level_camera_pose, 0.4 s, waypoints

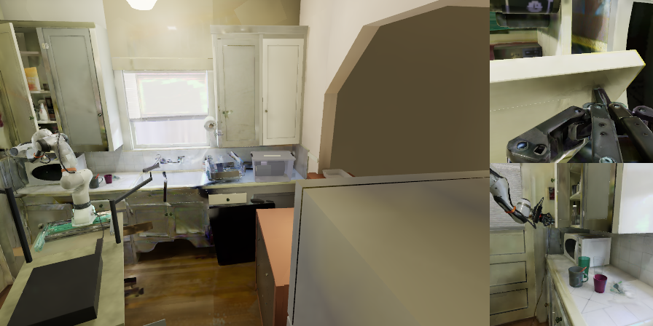R -1927 678 2369, -18 33 93, 4 94 -33, 0. Camera 1061, 0 31 95, 100 0 0
R018669842482533593504594467000

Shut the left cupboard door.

R024672859477535591508594466000
